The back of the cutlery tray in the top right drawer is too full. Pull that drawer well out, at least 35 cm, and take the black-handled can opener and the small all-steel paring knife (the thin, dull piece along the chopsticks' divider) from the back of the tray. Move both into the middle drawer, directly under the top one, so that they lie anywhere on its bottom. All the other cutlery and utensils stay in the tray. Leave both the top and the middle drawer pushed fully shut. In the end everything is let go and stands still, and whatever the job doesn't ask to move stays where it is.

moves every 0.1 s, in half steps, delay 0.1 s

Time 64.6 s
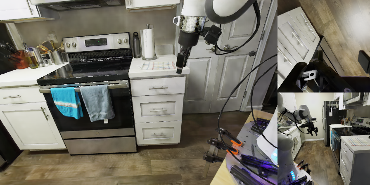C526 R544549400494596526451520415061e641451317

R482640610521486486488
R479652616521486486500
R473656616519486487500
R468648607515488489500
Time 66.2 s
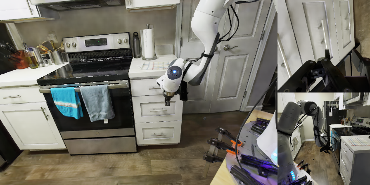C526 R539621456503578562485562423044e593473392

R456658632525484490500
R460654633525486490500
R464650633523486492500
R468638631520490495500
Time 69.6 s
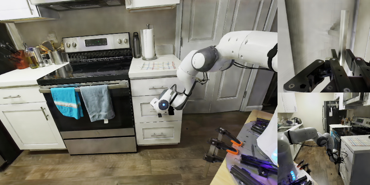C526 R531672505500565576500576435013e585541410

R500500500500500500487
R500500500500500500487
R500500500500500500487
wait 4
R501500482
R501500462
R500500422
R501500382
R500500338
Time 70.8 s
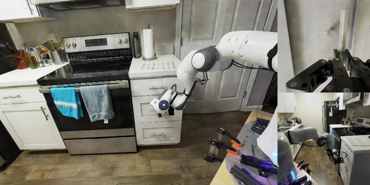C526 R531672504501564577500577436013e584540410

R499500304
R499500279
R499500267
R500500263494498502490
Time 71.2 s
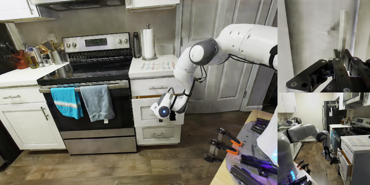C526 R531672487503562578500578438013e579531408

R500500263494496504490
R501498267494496504490
R501498271492496505490
R501498277492496505490
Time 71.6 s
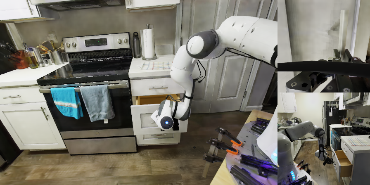C526 R531672462503562578500579438013e571523402

R502498281492498505490
R502498283494498504490
R502498287494498504490
R503498293494498506490
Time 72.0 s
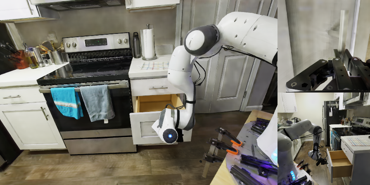C526 R531672433503562578501578438013e564519395

R501498299494496506490
R503496323494496506490
R502496345494496506490
R503496383496498506490
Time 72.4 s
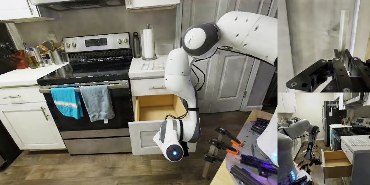C526 R530672412503563577501577437013e559518389

R504496415498498506490
R504496448500498506490
R504496470
R504496480
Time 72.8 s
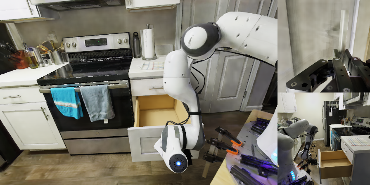C526 R530672401502564576501576436013e556518384

R505496484
R505496484
R505496484
R505496484
R505496486
R505496490
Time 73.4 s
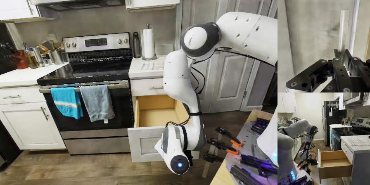C526 R530672400501564577500577436013e556518384

R506496494
R506496498
R506496502
R506496504
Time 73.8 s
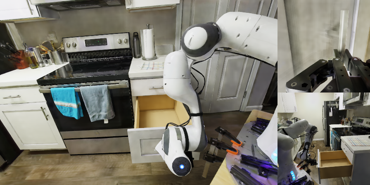C526 R530672399500564577500577436013e555518383

R506496504
R506496504
R506496504500502498531
R506496504500502498531
R506496504500502498530
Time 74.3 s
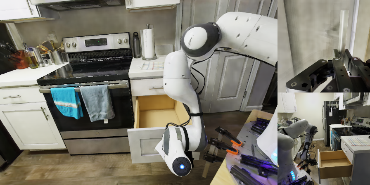C526 R531673398500564576500576436022e555518383

R499494510500502498521
R491492515502502500513
R491492515
R491492515
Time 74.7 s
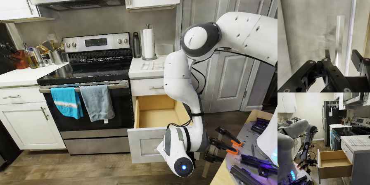C526 R532673398500565576499576435044e555518383

R491494511
R493496511
R493496511
R495496510
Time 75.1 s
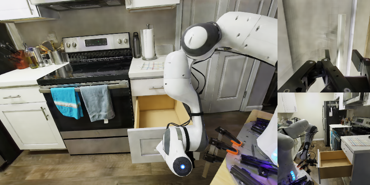C526 R531672398501565576498576435044e555518384

R495496508
R497498508
R497486490
R500474474
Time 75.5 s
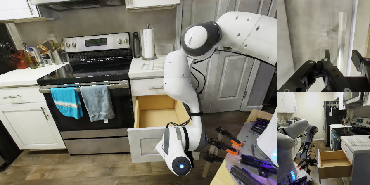C526 R531672399501564577499577436044e555517383

R501438460
R506406445
R510364447
R515330457
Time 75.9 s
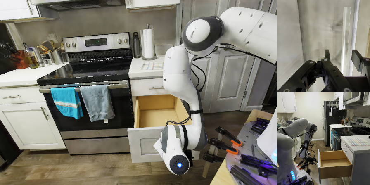C526 R529665396502564577498577436044e556512382

R520306468
R524292476
R527296492498494498500
R530306504496494498500
